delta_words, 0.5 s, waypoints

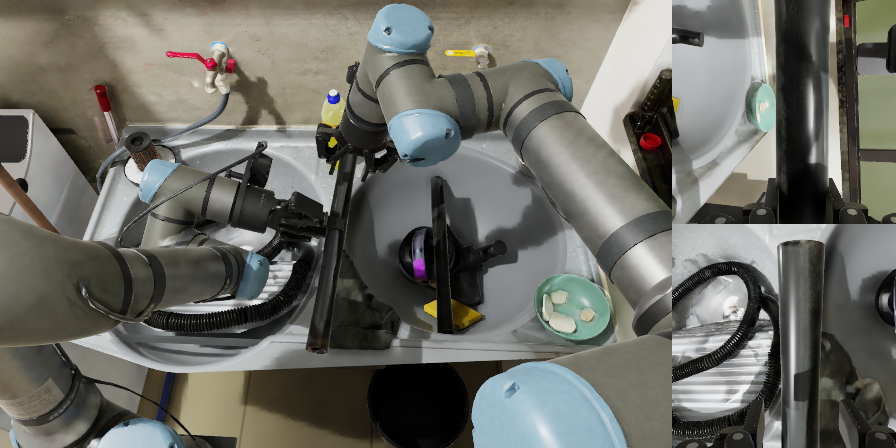R -11 692 575, -23 97 10, 96 24 -13, 52. L -37 745 491, 95 29 -12, 28 -95 -11, 31. Camera 996, -4 83 56, 100 5 0

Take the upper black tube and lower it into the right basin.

R left 8 down 40 away 4 tipaway 0 open 6 L down 1 near 1 tipaway 0 close 31
